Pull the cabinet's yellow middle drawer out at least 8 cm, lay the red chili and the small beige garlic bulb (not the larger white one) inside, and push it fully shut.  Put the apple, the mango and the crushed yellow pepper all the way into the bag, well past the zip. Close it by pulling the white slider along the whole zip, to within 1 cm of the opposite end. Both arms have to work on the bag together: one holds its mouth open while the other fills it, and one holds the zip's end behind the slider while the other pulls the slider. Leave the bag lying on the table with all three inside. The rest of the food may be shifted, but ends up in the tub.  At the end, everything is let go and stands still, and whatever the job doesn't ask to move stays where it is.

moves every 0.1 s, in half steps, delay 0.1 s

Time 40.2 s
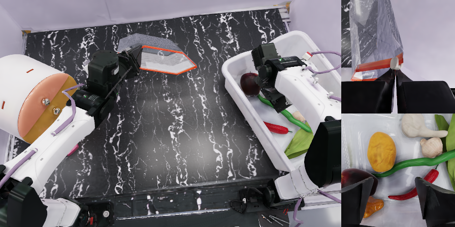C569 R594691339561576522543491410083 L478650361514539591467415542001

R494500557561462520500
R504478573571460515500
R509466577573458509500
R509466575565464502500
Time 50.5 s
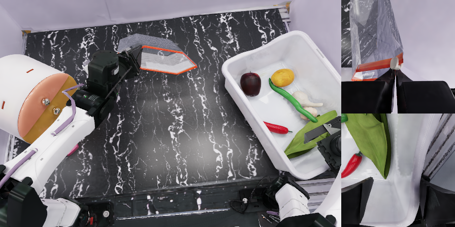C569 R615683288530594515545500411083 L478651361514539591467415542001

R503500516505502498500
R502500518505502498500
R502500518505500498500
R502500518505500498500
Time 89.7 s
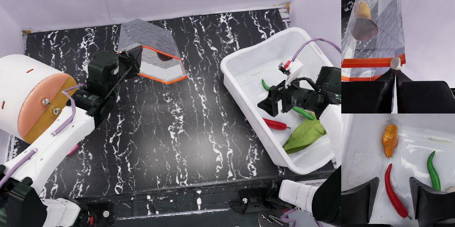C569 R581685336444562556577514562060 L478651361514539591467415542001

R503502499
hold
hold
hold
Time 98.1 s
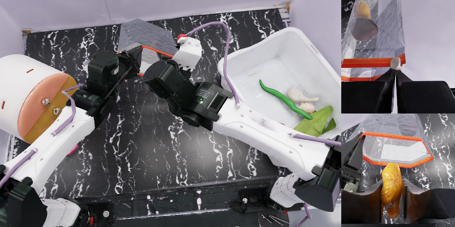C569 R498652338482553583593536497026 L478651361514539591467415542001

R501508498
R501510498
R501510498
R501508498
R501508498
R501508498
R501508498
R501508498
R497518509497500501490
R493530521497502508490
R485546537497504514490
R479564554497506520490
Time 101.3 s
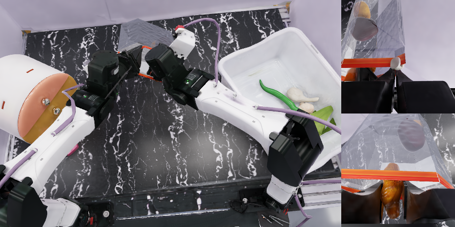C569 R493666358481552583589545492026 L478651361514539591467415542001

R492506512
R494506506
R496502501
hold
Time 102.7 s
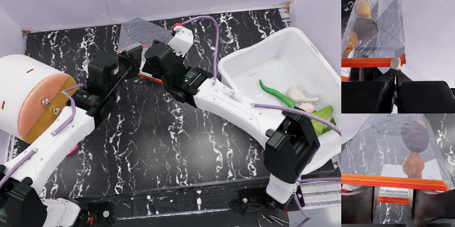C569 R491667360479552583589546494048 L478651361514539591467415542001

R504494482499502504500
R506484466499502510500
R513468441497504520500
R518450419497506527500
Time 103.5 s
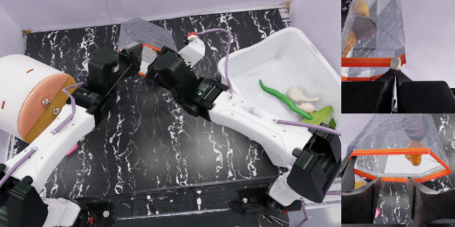C569 R494659349473549583578562489048 L479648363514539591467415541001

R528458523491516592505 L509462546
R525450526492514599505 L505468544
R519438524495512602505 L501482532495500502500
R516426521498510606500 L498496518495500502500
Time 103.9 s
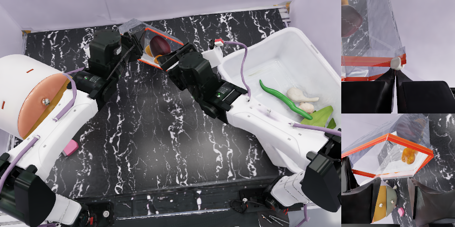C569 R501658354466542584547585477053 L482641370514537592466415540001

R516420521500510606500 L495506507494500504500
R518418521501510604500 L496506505
R517424525501510598500 L496502505
R511428529501508592500 L495502507
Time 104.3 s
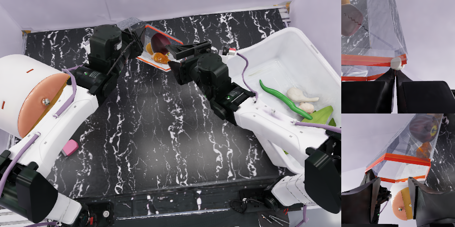C569 R504652359459528587504596471054 L481640371514539591467415541001

R497446537502504566500 L496502505
R486476546500500542500 L497502503
R477496551499496521500
R472488556504496514500
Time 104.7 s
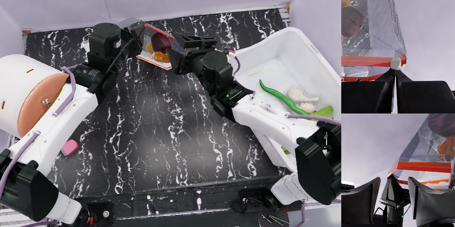C569 R505648366458517589475592471054 L481641372513540591467415542001

R480476538506496513500
R490478517505496510500
R497484501504496508500
R500486500504496506500 L504498499
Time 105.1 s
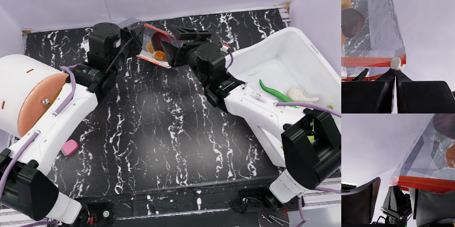C569 R501647371457515589472592471054 L480641372513540591468415542001

R500486500504496506500 L504498499
R500486500504496506500 L504498499
R500490500502496505500 L504498499
R500494500
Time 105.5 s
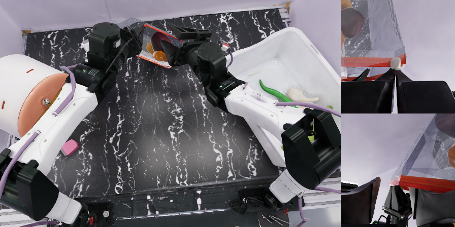C569 R502646371456514589471591472054 L480641372513540591468415542001

hold
hold
hold
hold
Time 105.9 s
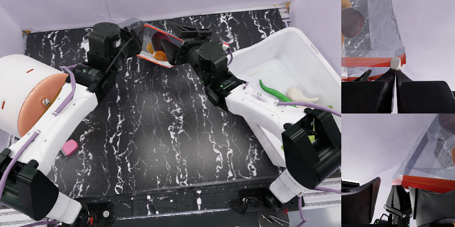C569 R501645372455512588470591472054 L480641372513540591468415542001

hold
R500504500501502498460
R502502501501502498460
R500502500501502498460
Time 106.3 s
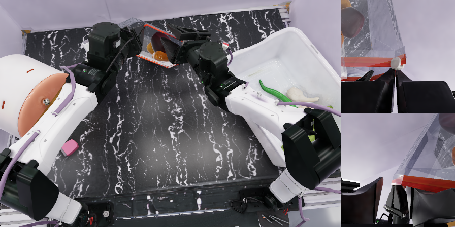C569 R501645371455512588470591472030 L481641372513540591468415542001

R501504498499500497483
R501504498501500498490
R499506497 L499496502
R499508497 L497496501
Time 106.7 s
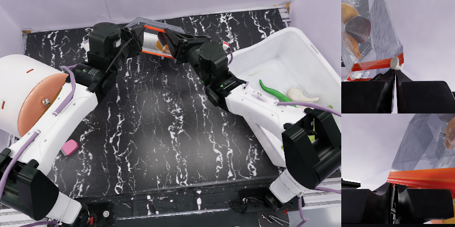C569 R502644372455512589469591473002 L481641372513541590468416543001

R499506497 L497496501
R499506497 L500496500503498499532
R499506497 L500496500503500499532
R499506497 L500496500503500499526
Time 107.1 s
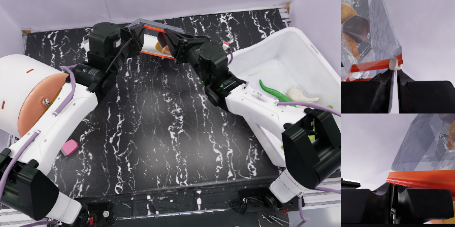C569 R502644372455512589470591473002 L481641372514540590468415543018

R499506497
R499506497
R499506497 L501504498
R499506497 L499506497
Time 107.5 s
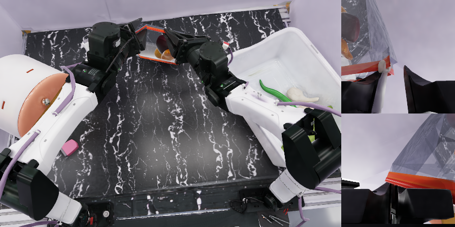C569 R502645372455512588471592473002 L481640372514539591467415541032

R501506498 L496496475
R500504500 L491488452
L484484433498500499500
L479474421498502499500
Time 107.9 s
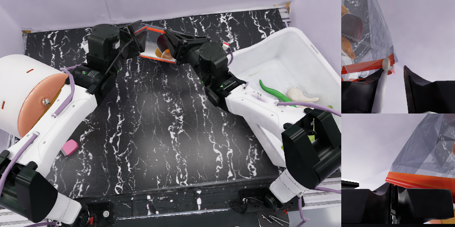C569 R502645372455512588471592473002 L480640370514540591468415542032

R502498507498496493499 L467490425489520496500
R503496516499492485499 L460518435479538493500
R503492527500486470499 L452552451469554493500
R509476539505482463499 L446574462466564494500
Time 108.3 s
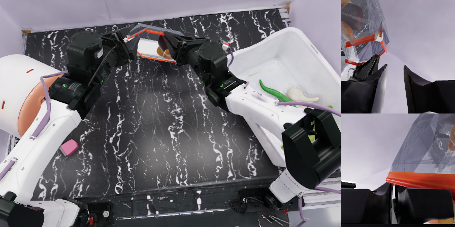C569 R501647371453516587476592470002 L475634361523538590467416544032

R510474544506482460499 L465576466466568494500
R508482537504480459499 L483570471469570493500
R501494526502482465499 L500556477472560494500
R498500516502482471499 L504532478481552493500
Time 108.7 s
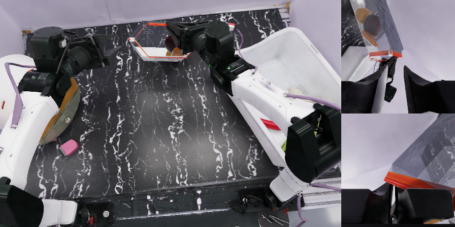C569 R503644378451522584494595471002 L464643360543549576476425562032

R500498511503488480499 L509514474489536496500
R501494509502492488499 L511504474493526495500
R503488510503496492499 L510504478494516498500
R503488510 L507504486494512498500
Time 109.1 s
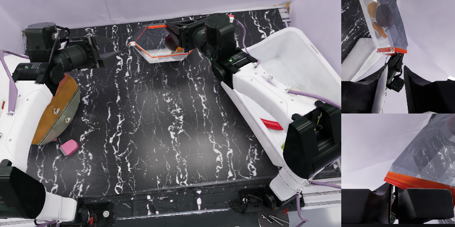C569 R503645378448528581504595470002 L464645359555551566484428568032

R505488510 L504504489494508498500
R506488513 L503504492496506499500
R507488511 L500504494496504499500
R506488508 L499506497
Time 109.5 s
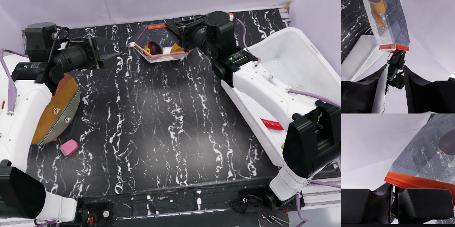C569 R503645379447529580507595470002 L465645357558551564486429569032

R501490503 L498504499
R497492501
R497492501
R498492499
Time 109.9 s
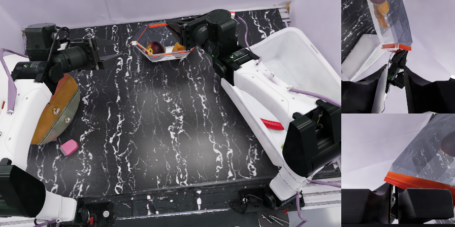C569 R503644379448529580507595471002 L465646357558552563486430570032

R498494499
R498494499
R498494499
R498494499
R498494499
R498494499
R498494499
R498494499
R498494499
R498494499 L507510515504504499500
R498494499 L513520528507508498500
R500494500 L521530542510510497500
R500494500 L525532543511514498500
R500494500 L523518531513512498500
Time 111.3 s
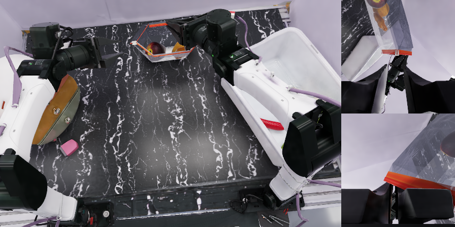C569 R503644380448529580507595471002 L465650361560551562487430570032

R500496500 L525504526516512497500
R500496500 L527496520516510497500
R502496501 L529498521515510499500
L526504518511510500500
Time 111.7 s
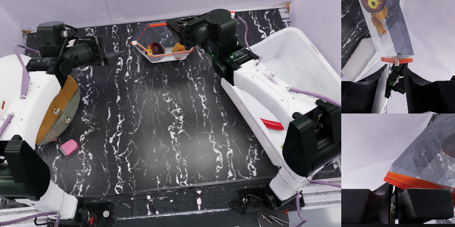C569 R503644380448528580507595471002 L467653365562548562488428568032

L524504515509508499500
L523502512507506498500
L523502512506504500500
L525502513506504500500
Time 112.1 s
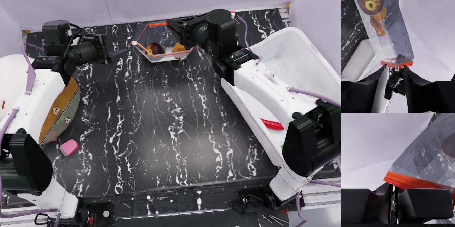C569 R503644380448528580507595471002 L468655367563547562489426567032

L523502512
L516502508
L513502507
L509500505
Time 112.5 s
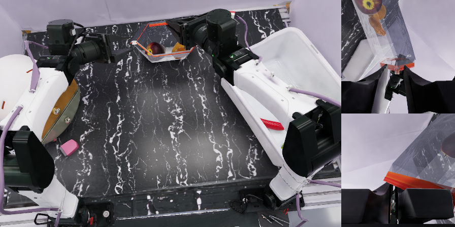C569 R503644380448528580507595471002 L471655368564546561490426566032

L509500505
L509500505
L509500505
L508500503
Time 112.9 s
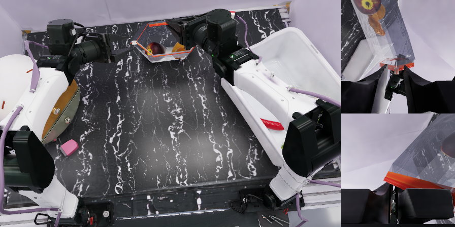C569 R503644380448528580507595471002 L471655369564546562490425566032

L505500504
hold
hold
hold
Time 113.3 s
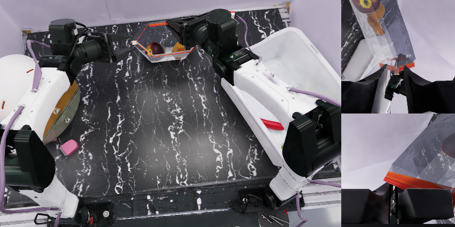C569 R503644380448528580507595471002 L472655369565545561491424565032

hold
hold
hold
L504502501
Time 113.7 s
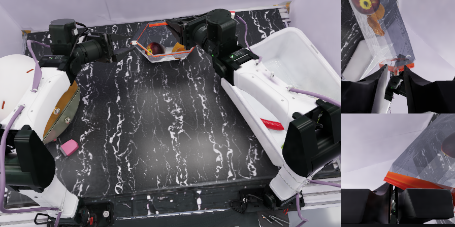C569 R503644380448528580507595471002 L472655369564545562491424565032

L510504501498500499500
L514504503
L518504504496502499500
L518502504
L513502505
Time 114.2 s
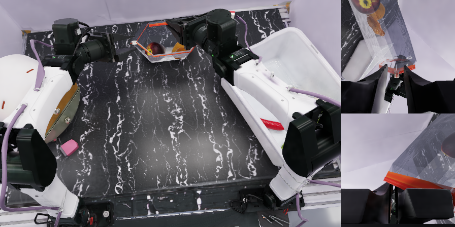C569 R503644380448528580507595471002 L474655370565546561491425566032

L509504499
L504504499
L503504499498500499468
L501502498498500499468
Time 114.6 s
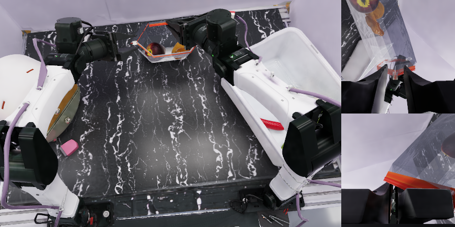C569 R503644380448528580507595471002 L475656370565546561491425566026

L501502498498500499481
L501502498498500499495
L501502498498500499495
L501502498498500499495
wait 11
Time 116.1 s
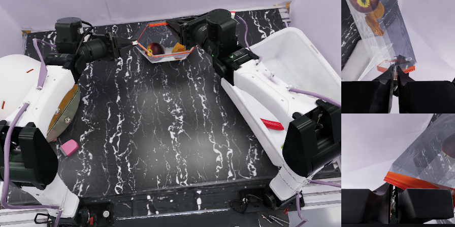C569 R503644380448528581507595471002 L475656370565546561490426566006

hold
hold
L501502498500500500514
L501502498500500500513
L501502498500500500512
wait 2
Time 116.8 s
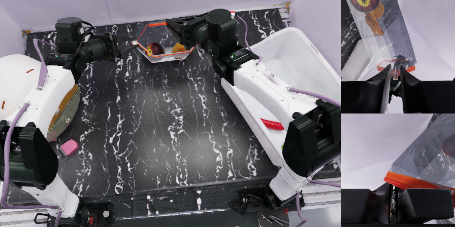C569 R503644380448528581507595471002 L475656370565546561490426566018

hold
L492502497
L488502498
L486502497
L488500498
L491500497
L491500497500502500482
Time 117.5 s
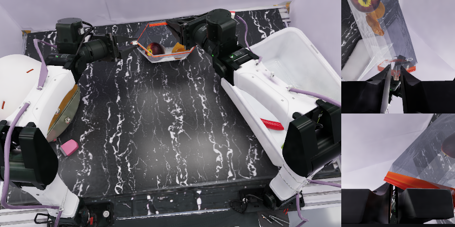C569 R503644380448528581507595471002 L475656370565546561490426567018

L491500497500502500482
L491500497502502501490
L492500497502502501495
L492500497500502500495
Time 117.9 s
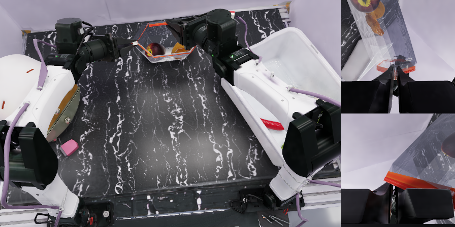C569 R503644380448528580507595471002 L475656370565546561490426567006

L495500496499502502495
L497500497
L499502496
hold
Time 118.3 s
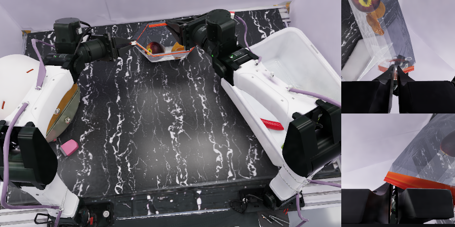C569 R503644379447528580507595471002 L474656370565545561490426566006

hold
hold
hold
R501496503
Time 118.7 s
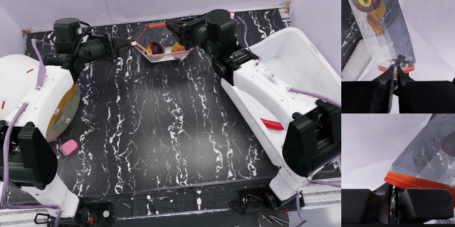C569 R503644379447529580507595470002 L474656370565546560490426566006

R501496503
R501496503
R501496503
R501496503
R501496503
